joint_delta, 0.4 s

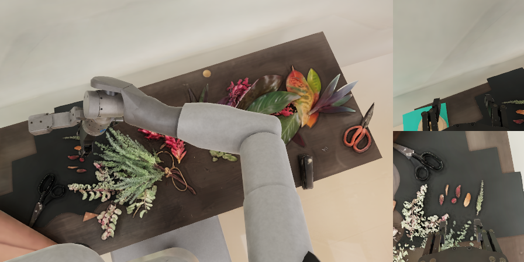R joints 56 15 -76 -78 23 50 41, 408 100 135, 3 48 -88, 100 -9 -2, 46. L joints 7 25 -19 -116 -9 56 -32, 475 338 249, 81 -19 -56, -25 -97 -3, 72. Camera 115 -140 1018, 26 -8 -96, -28 -96 0

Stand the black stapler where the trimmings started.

R608691424333462400671502
